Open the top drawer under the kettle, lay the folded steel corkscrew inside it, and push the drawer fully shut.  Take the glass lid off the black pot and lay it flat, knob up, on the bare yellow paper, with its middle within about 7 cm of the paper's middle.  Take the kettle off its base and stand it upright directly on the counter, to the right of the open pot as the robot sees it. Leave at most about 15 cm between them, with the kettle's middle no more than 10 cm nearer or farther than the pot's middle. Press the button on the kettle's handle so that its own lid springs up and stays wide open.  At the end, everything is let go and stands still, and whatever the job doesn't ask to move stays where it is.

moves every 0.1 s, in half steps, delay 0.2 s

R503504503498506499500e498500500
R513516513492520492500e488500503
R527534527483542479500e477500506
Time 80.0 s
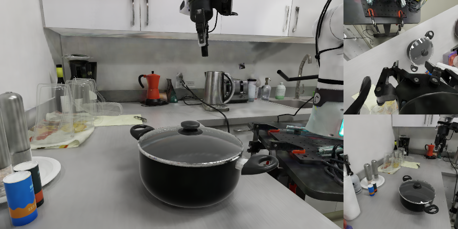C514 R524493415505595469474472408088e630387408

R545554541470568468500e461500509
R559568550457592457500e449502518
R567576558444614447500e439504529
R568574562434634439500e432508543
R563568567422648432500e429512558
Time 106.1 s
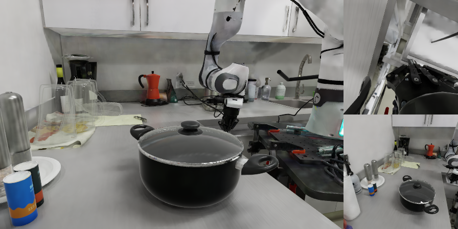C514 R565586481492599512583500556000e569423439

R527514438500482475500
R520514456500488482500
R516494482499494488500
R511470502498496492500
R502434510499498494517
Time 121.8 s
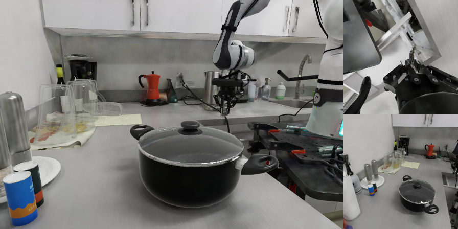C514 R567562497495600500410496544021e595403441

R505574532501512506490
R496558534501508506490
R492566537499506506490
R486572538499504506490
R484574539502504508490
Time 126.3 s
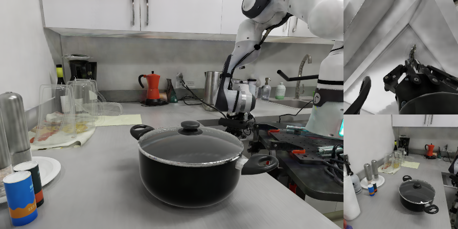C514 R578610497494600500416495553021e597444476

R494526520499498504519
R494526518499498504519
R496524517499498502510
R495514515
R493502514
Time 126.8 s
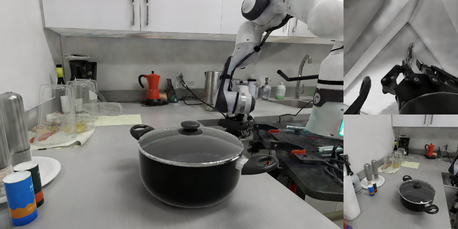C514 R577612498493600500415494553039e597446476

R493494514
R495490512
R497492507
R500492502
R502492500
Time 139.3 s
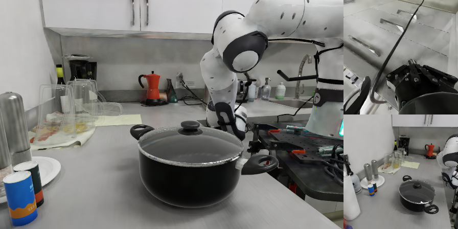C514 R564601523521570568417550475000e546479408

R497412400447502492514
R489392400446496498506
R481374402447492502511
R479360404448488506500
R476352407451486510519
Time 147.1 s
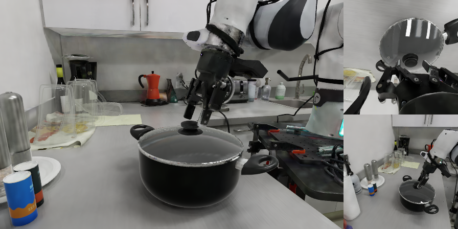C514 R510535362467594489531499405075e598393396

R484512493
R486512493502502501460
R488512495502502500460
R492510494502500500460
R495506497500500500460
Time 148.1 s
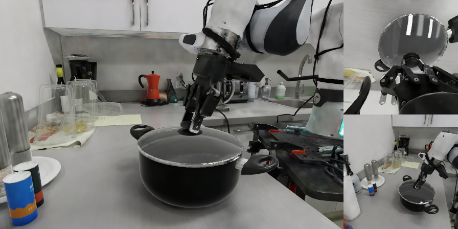C514 R508537361467594490531500405046e595394394

R502500500
R502500501
R502500501
R502500500
R502500500
R502500500
R502500500
R500468502
R500434502
R491400525500504500490
R481366550500508502490
R473378576501510504490
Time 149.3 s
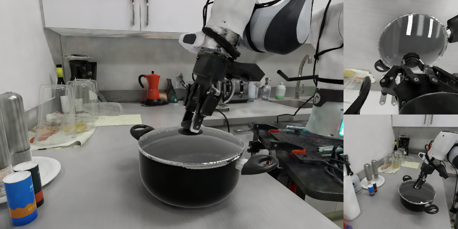C514 R508536361468594490530500405046e596394395

R470404591501512504490
R473438595500512502490
R484462570500508500490
R481474568498508500490
R475476570498510500490
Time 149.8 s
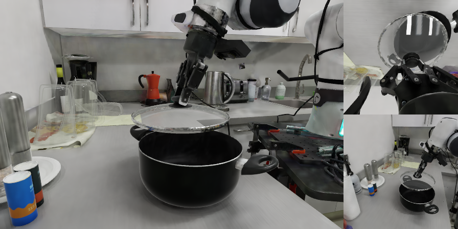C514 R502524375467594493522501402046e606390401

R468478582499512502490
R470478565499508502490
R464480566499508502490
R459482569499510502490
R455482578499512502490
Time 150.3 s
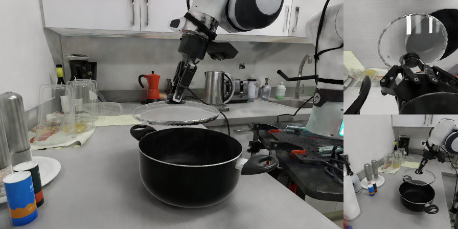C514 R500524389467594496514501401046e605390403

R459482563499508502490
R458482567499508502490
R457482570499510502490
R453484581499512502490
R461482563499508502490
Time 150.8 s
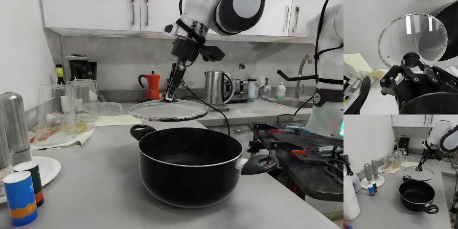C514 R495525402467594499506501400046e601392404

R460482565499508502490
R459482569496508501490
R455484578496510501490
R461482563499508502490
R458482565499508502490
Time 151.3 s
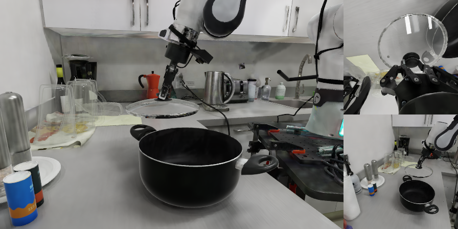C514 R490527415466594502498501400046e596393405

R458484567497510503490
R453484579496510501490
R461482563496508501490
R458482565496508501490
R456482568497510503490
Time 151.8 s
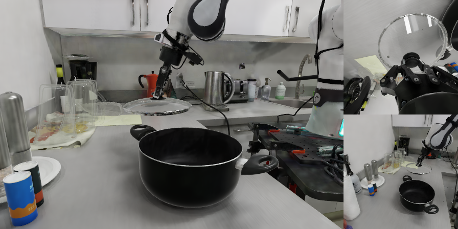C514 R484528429467594505490502400046e591396408

R452484577497510503490
R459482561497508503490
R458484565497508503490
R456484568497510503490
R453484579495510503490
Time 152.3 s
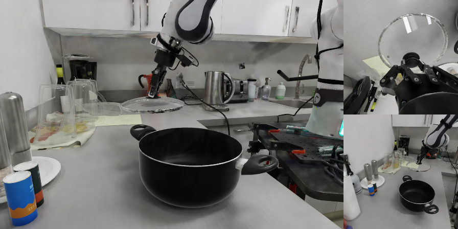C514 R479529443467594508482502402046e585399410

R459482561494508501490
R456484566494508501490
R452486567495508503490
R448488576495510503490
R457488560497508503490
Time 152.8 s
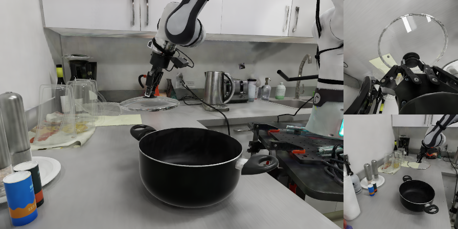C514 R475530456468594511475503403046e580403414

R453492562497508503490
R447498564495508503490
R441500572495512503490
R450496557495508503490
R446502558495510505490
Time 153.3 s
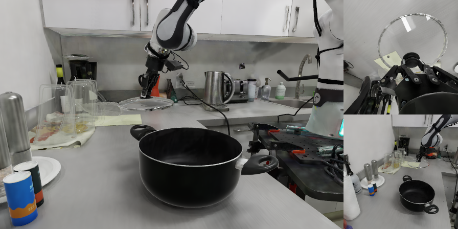C514 R469533469469594513469503405046e573409418

R442508559493510506490
R435512565493512504490
R444506550493510504490
R441510553493510506490
R437516554493510506490
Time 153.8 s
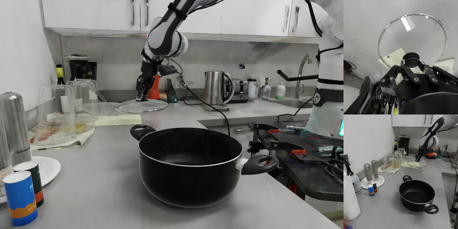C514 R463538481470594516463504407046e566417422

R432522559493512506490
R441512547493510506490
R440518549493510506490
R438520550493510506490
R436522552493510506490
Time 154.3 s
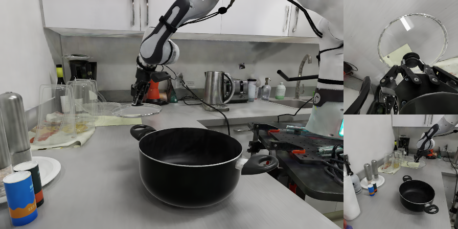C514 R456546490471594518458504409046e560428427

R446510542493508506490
R452512532493506506490
R458510522493504506490
R461508517493502506490
R466504514493502506490
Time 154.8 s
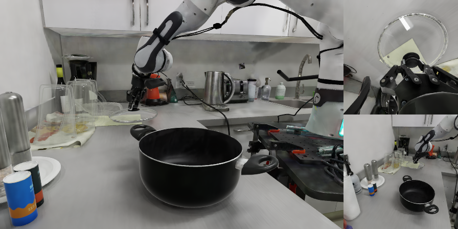C514 R449553498472594519455504411046e555440430

R470500511491502506490
R472496511491504506490
R473492508491504506490
R475490506491502506490
R477492506491502506490
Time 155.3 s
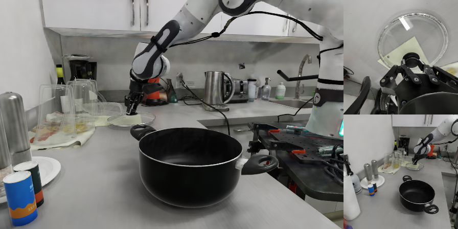C514 R447559500472594520454505411046e553447432

R477492506491502504490
R482492504491502504490
R486492501491502504490
R488492501491502504490
R492490500491502504490
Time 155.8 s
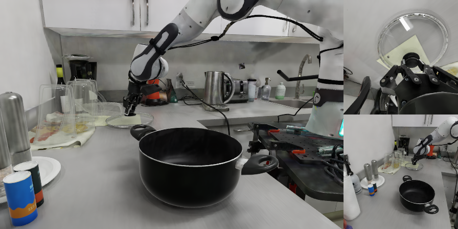C514 R444560501471594520454505411046e553450433

R492490500490502502490
R493490497490502502490
R494490499493502504490
R492488500495500503490
R494488499
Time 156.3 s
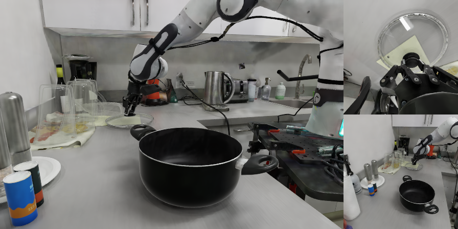C514 R444560501471594518453503412046e553451433

R494488499
R496492499
R500496498
hold
hold
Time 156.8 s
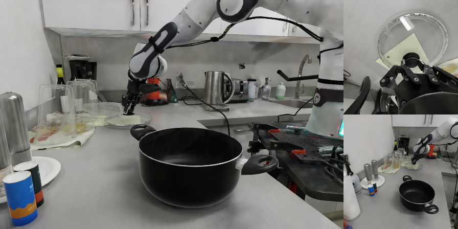C514 R443559501470594516453500412046e553451434

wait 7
R494502501
R486506503
R477506506
R467506510
R462508515
R461510517
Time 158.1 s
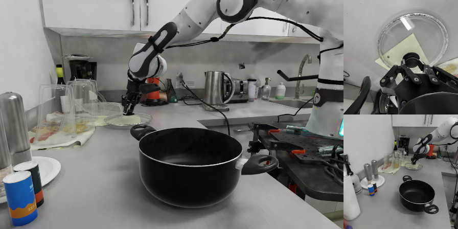C514 R442559500471594515454500411046e553452434

R467510518
R469510518
R469510516
R471508515
R471510515
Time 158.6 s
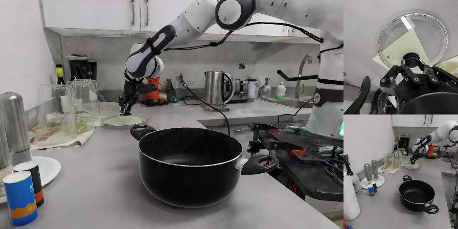C514 R439560501470594514455499411046e552457435

R473512515504504501490
R477512516504504501490
R483510514504504501490
R487508513506504501525
R490508511504504499525
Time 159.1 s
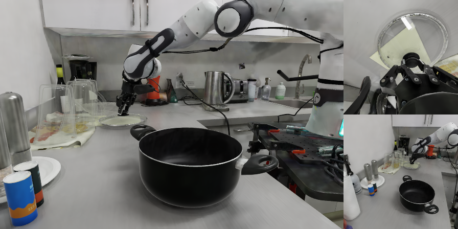C514 R435560502470594514455498411046e552463436

R492508508504504499525
R497514507503504497517
R501522506505504497508
R505524505
R503516503
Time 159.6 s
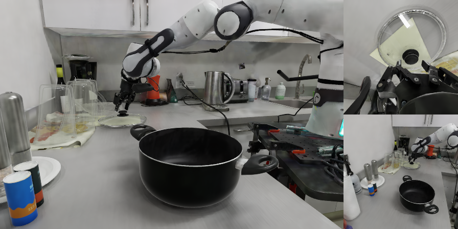C514 R434559503469594514454498411071e552465437

R500506500
R498496499
R498492499
R500494498
hold
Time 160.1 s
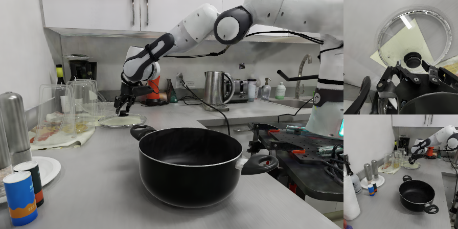C514 R434562503470594516453500412071e552468437

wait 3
R504500499
R504500499
R504500499
R504500499
R504500499
R504498499
R501496498
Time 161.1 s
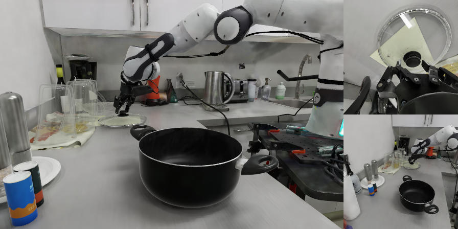C514 R434562504470594517453501412071e552468437

R501496498
R501496498
hold
hold
hold
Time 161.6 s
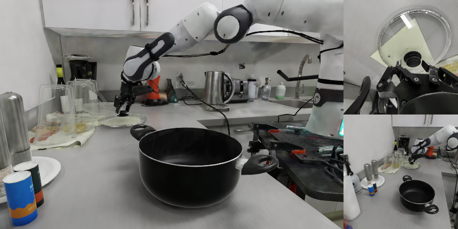C514 R434561504470594517453501412071e552467437

hold
hold
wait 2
R501500498498498500484
R503500495498498500484
R503498495498498500460
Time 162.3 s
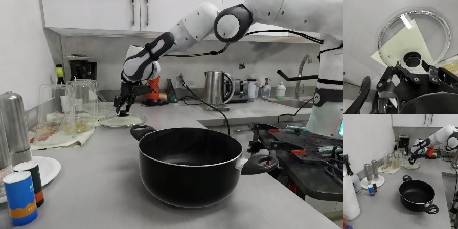C514 R434561503470594517453501412069e552466437

R503498495500498500460
R501498496500498500460
R503502497500498500460
R504502499500498500460
R502502500500498500460
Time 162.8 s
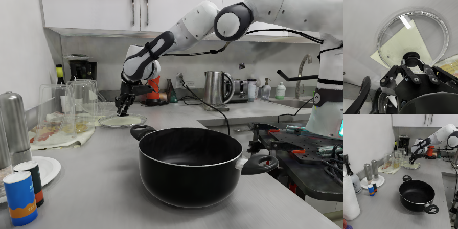C514 R434561503470594517453501412046e552465436

R502502500500498500460
hold
hold
hold
hold
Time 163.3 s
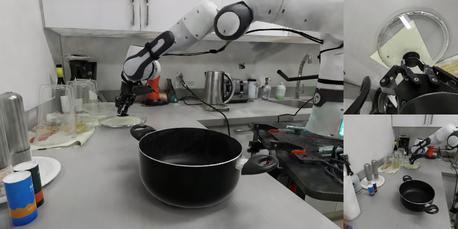C514 R434561503470594517453501412046e552465436

R498500499
R493500497
R489500498
R485500497
R481500498
R477500497
R477500499
R478500501
R478500503
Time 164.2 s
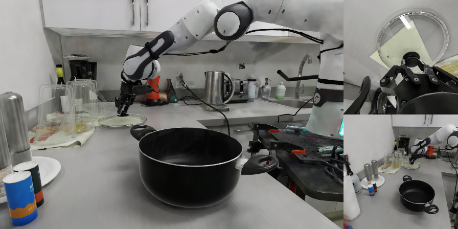C514 R434561502470594516454501411046e552465436

R481500505
R481500505
R481500505
R481500505
R482500504
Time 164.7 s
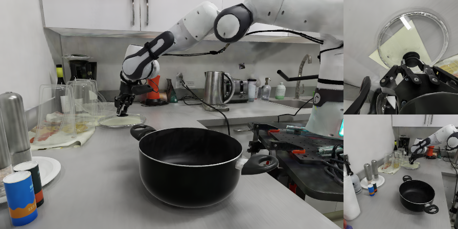C514 R434561502471594515454500411046e552466436

R482500504
R484500504
R484500504
R484500504
R484500504
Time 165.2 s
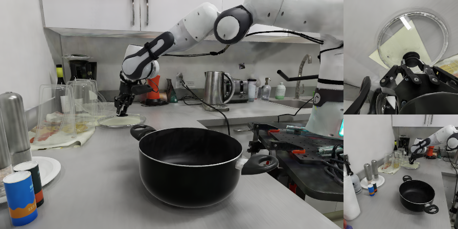C514 R434561502471594515455500411046e552468437

R484500504
R484500504
R484500504
R484500504
R485498499
R485496497
R484496493
R482494492
R482494492
R482494492
R482494492
R482494492
R482494492
R482494492
R482494492
R482494492
R482494492
R482494492
R482494492
R482494492
R482494492
R482494492
R482494492
R482494492
R482494492
R484492493
R489490496
R492486500
R496484501
R496484501
R496484501
R490484502
R485486506
R483486506
R483486506
R483486506
R483486506
R483486506
R483486506
R485486506
R484486504
R488486503
R490486502
R494486501
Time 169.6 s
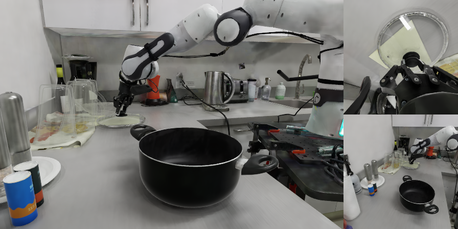C514 R432561502471594516453501412046e552469437

R495486503
R497486503
R499488502
R500492500
R502496500
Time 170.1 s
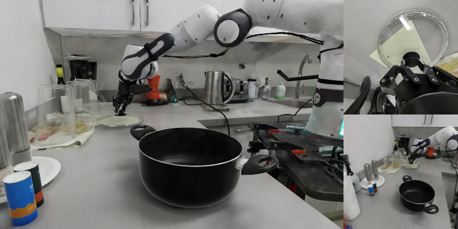C514 R431560503470594517453501412046e552470437

hold
hold
hold
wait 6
R503500497
R503502497
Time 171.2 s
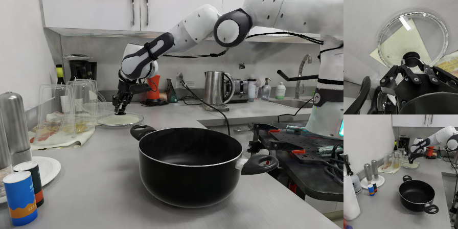C514 R431559503469594517453501412046e552470437

R503502497
R503506497
R503508497
R501512498
R500514498
R498510499
R498508499
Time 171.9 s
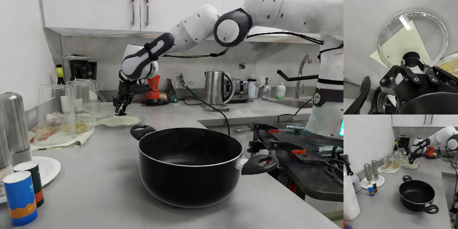C514 R432560503470594517453501412046e552469437

R496508499500500500525
R496508499500500500525
R496506499500500502525
R496508499500500500517
R500516498500500500508
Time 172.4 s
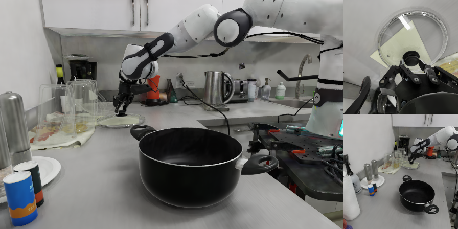C514 R432560503470594516453501412058e552469437

R500518498
R500518498
R500516498
R496510499
R494504499
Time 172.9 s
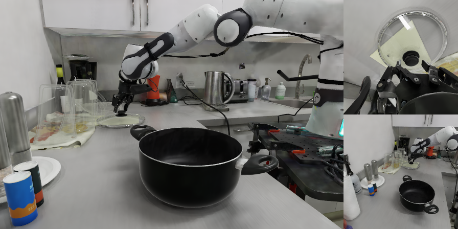C514 R432560503470594516453501412071e552470437

R494498501
R497498503
hold
hold
hold
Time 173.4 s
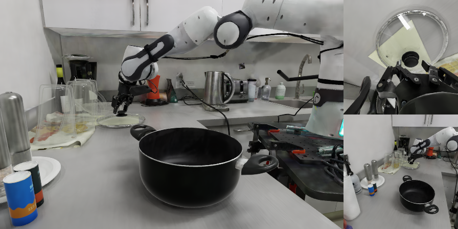C514 R431561502470594516454501411071e552471437

hold
hold
hold
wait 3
R505500497500500500484
R510500498500500500484
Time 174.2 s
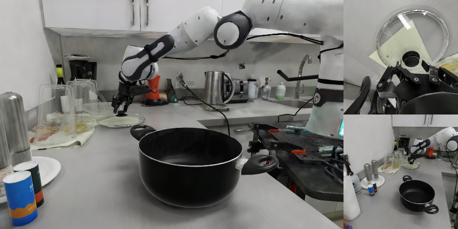C514 R432561503470594517453501412071e552471437

R510500498500500500460
R509500496500500500460
R507498496500500500460
R509500494498498499460
R511502493498498499460
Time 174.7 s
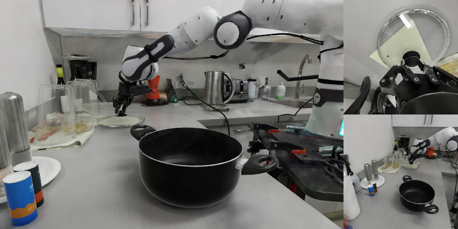C514 R431561503469594517453501412047e552471437

R511502493498498499460
R511502493498498499460
R511502493
R509502494
R507502494
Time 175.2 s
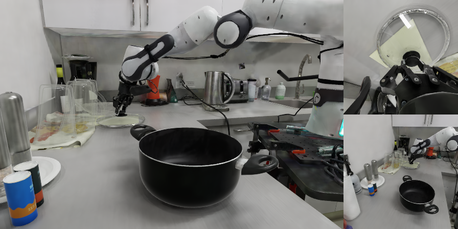C514 R432561503469594517453501412046e552471437

R505502495
R509502494
R512502491
R518502488
R520502487
